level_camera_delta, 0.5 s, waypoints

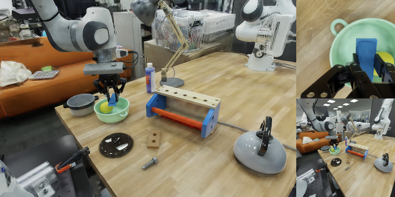R -168 355 663, 1 100 0, -100 1 2, 31. Camera 446, -2 48 88, 100 5 0

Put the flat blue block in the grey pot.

R351497545500500500469
